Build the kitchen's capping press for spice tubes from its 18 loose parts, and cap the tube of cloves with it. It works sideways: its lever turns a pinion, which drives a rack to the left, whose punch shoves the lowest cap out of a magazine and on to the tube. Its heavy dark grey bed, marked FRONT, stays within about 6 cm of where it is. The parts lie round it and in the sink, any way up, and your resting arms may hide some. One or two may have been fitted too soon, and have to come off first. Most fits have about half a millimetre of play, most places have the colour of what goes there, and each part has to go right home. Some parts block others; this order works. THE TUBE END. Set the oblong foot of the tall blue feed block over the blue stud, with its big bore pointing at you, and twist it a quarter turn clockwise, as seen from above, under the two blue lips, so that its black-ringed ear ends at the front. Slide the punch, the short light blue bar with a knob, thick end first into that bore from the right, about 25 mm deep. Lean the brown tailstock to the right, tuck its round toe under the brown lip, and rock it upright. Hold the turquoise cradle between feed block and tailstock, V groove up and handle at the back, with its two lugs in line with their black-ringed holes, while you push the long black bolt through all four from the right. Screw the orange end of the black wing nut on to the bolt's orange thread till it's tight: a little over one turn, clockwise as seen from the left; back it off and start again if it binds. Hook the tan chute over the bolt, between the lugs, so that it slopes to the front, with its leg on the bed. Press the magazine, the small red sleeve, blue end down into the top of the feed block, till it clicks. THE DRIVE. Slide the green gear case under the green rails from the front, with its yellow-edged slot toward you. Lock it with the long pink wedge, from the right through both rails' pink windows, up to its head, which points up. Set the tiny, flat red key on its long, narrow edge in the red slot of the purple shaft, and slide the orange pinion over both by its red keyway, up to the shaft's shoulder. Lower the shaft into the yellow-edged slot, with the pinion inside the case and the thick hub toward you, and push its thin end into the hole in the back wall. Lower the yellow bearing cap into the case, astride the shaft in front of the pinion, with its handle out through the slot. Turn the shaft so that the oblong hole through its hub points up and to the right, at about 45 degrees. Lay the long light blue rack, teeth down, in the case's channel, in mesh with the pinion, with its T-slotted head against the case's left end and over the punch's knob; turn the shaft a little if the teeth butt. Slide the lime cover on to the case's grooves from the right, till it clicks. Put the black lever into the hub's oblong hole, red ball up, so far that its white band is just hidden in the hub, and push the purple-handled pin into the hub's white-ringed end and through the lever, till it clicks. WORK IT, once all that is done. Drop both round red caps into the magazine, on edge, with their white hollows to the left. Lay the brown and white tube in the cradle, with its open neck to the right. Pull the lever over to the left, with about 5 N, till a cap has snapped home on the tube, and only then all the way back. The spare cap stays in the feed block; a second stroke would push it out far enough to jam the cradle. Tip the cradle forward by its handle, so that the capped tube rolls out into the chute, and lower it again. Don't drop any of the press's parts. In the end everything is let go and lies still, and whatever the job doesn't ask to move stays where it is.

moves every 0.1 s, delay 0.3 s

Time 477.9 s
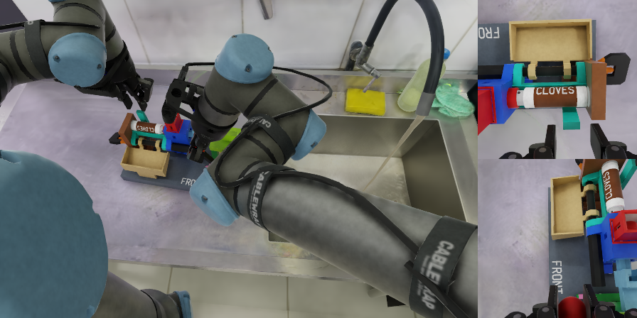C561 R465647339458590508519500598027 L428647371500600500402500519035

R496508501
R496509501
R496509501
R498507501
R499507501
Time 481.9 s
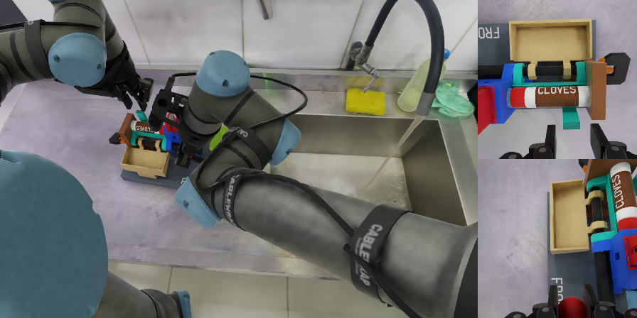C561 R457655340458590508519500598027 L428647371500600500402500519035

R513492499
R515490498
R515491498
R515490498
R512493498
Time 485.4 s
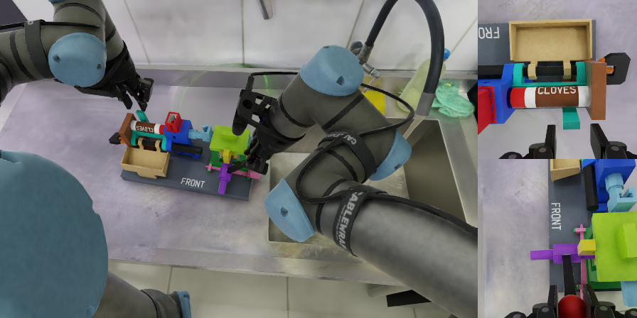C561 R497648332459591508519501598027 L428647371500600500402500519035

R506503499
R506503499
R505503499
R505503499
R504501500
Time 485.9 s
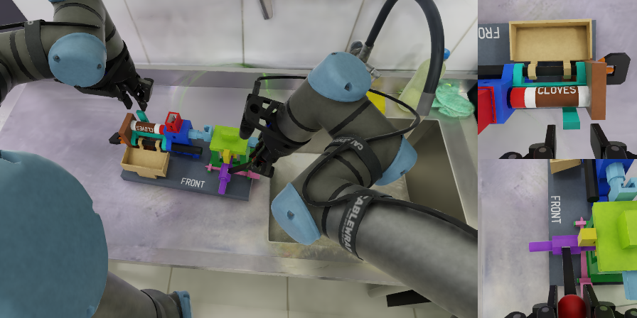C561 R499650331459591508519501598027 L428647371500600500402500519035

R504501500
R504501500
R504502500
R504502500
R504502500
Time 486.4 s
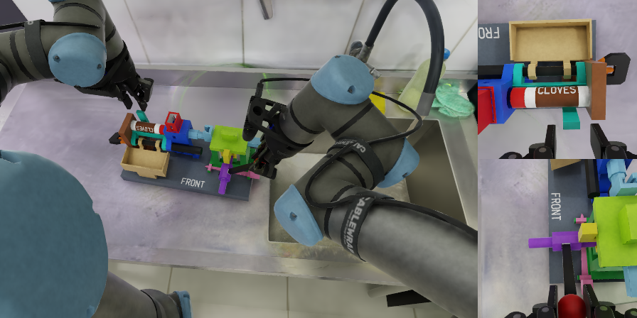C561 R501652331459591508519501598027 L428647371500600500402500519035

R504502500
R504502500
R504502500
R504502500
R504502500
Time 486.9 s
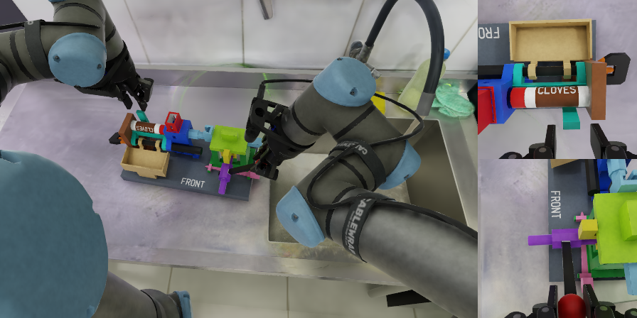C561 R501652331458591508519501598027 L428647371500600500402500519035

R504503500
R504503500
R505503500
R505503500
R504503500
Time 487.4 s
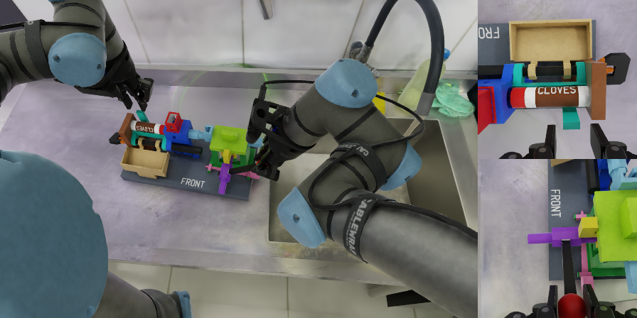C561 R502653331458591508519500598027 L428647371500600500402500519035

R504502500
R504502500
R503502500
R503502500
R503501500
R503501500
R503501500
R503501500
R503501500
R503501500
R503501500
R503501500
R503501500
R503501500500500499514
R503501500500500499514
R506496500500500499514
R506489499500500500507
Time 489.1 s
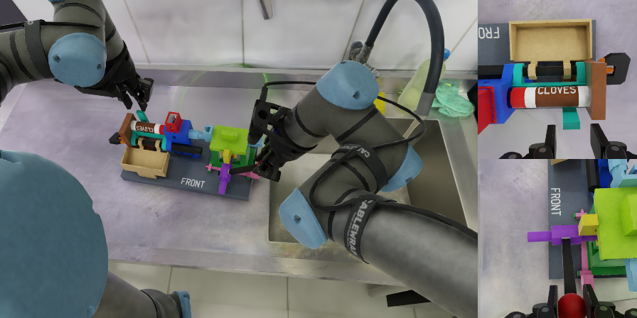C561 R502653331458590508519500598027 L428647371500600500402500519035

R506487499
R505486500
R506486500
R506486500
R503492500
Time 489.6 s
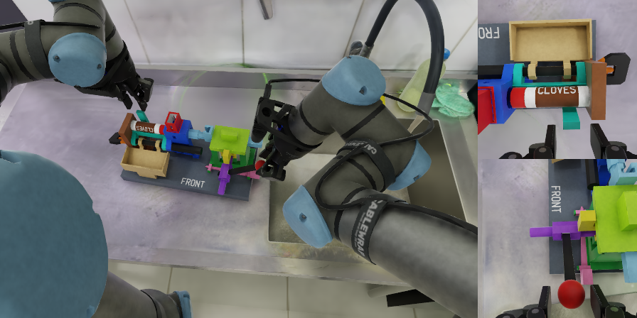C561 R505651330459591507519501598041 L428647371500600500402500519035

R501496500
hold
hold
hold
hold
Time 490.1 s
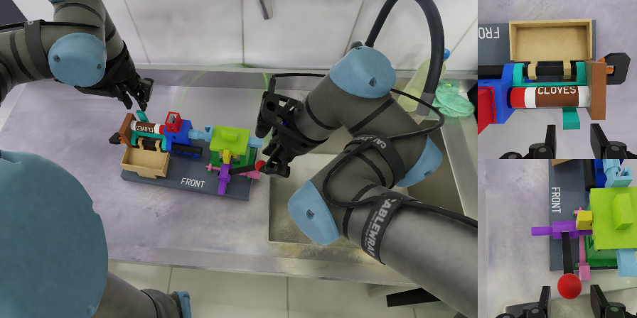C561 R506647330459591508519500598041 L428647371500600500402500519035

L500503500
L500505500
L500507499
L500507499
L500507499
L500506500500501500500
L500504500
L500504500
L500504499
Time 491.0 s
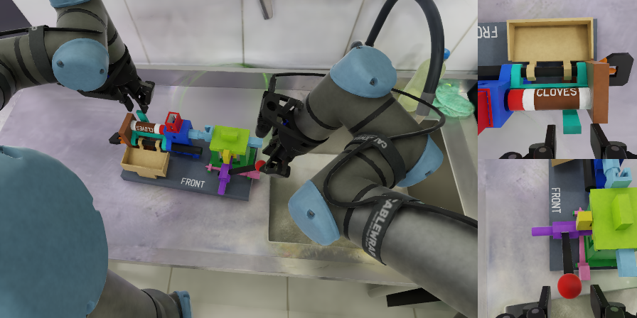C561 R506647330459591508519500598041 L428650371500600500402500519035

L500505499
L500504499
L500504500
L500503500
L500504500
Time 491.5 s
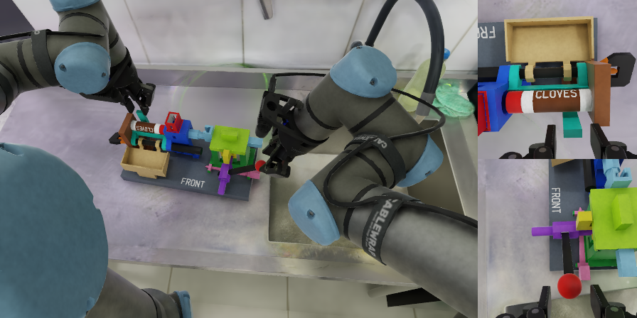C561 R506647330459591508519500598041 L428651371500600500402500520035

L500504499
L500504499
L500503500
L500503500
L500503500
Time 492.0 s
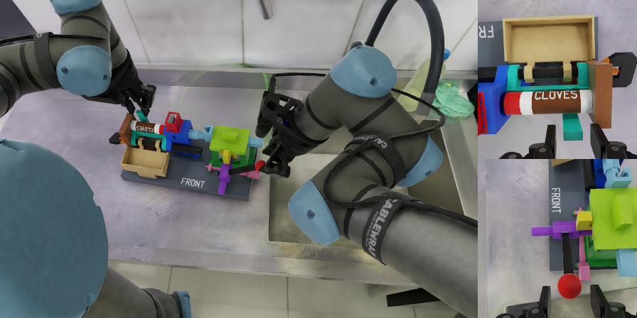C561 R506647330459591508519500598041 L428652371500600500402500520035

L500502499
L500503500
L500503499
L500503500500500500465
L501501499500500500465
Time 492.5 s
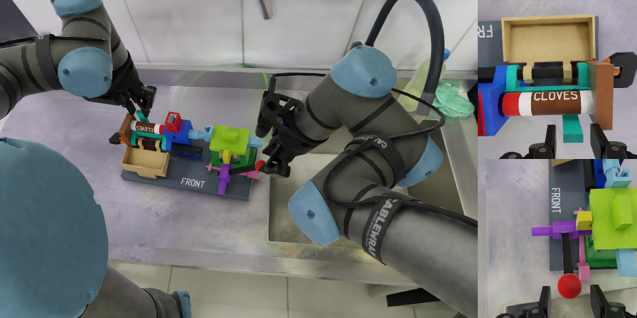C561 R506647330459591508519500598041 L428653371500600500402500520035

L500500500500500500466
L500501500500500500482
L500501500500500500482
L500501500500500500482
L500500499
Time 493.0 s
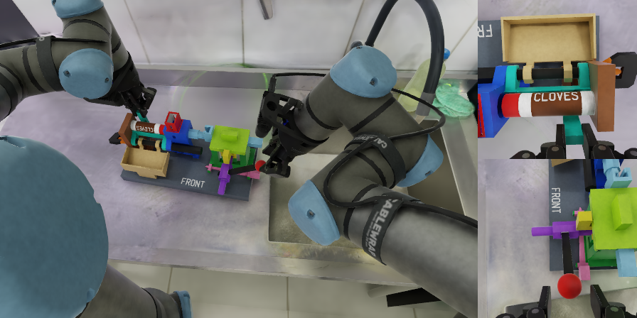C561 R506647330459591508519500598041 L428654371500600500402500520018

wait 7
L499498496506500499490
L499495493513500498490
L498492490519500496490
L498492489520500496490
L497493488520500495490
L497494488520500496490
L498496491513500497490
L498497491512500498490
